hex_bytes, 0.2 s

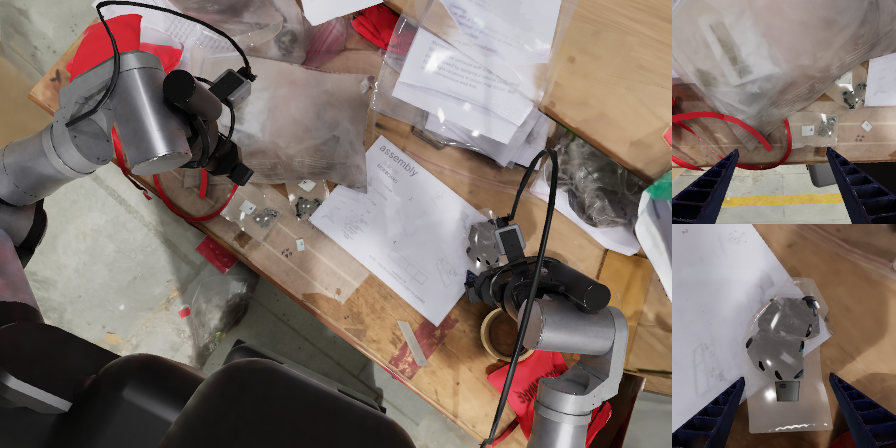R 283 970 75, -12 90 41, 96 -1 30, 86. L -182 834 240, 12 98 14, 80 -1 -61, 89. Camera 984, 0 99 15, 100 0 0

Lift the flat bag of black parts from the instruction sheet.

8237FE7B28008008004DC800800800800800800217
